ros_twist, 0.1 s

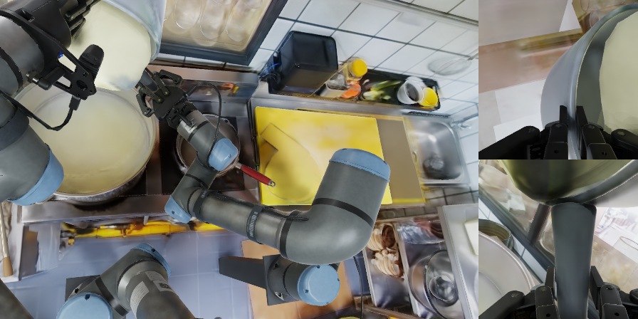R 576 182 315, 76 63 -15, 63 -66 41, 34. L 541 257 611, 85 -43 -31, -18 32 -93, 10. Camera 147 190 1036, 26 -32 -91, -9 -95 31

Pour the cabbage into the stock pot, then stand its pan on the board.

right_twist: {linear: {x: 0.008, y: 0.003, z: 0.006}, angular: {x: -0.01, y: -0.04, z: 0.02}}
right_gripper: {position: 0.000}
left_twist: {linear: {x: -0.009, y: 0.007, z: 0.002}, angular: {x: -0.03, y: -0.03, z: 0.01}}
left_gripper: {position: 0.000}
